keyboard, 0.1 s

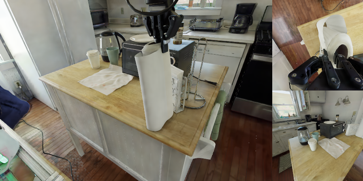R 71 119 426, 9 100 -1, -56 6 83, 18. Camera 405, -2 53 85, 100 5 0

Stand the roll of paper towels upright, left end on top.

> x18
